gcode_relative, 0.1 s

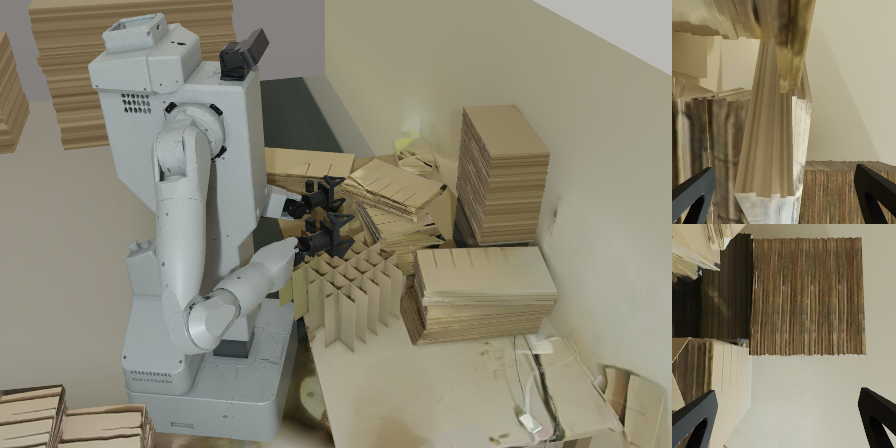R 400 15 334, 77 64 0, -1 0 100, 86. L 336 449 208, 75 66 0, 0 0 100, 86. Camera 514 -1540 1420, -8 82 -56, 99 10 0

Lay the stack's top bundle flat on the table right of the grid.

T1 G91 G1 X0.0 Y0.0 Z0.0 A0.0 B0.0 C0.0 S87.8
T2 G91 G1 X1.6 Y2.1 Z0.2 A0.1 B-0.1 C0.0 S86.9
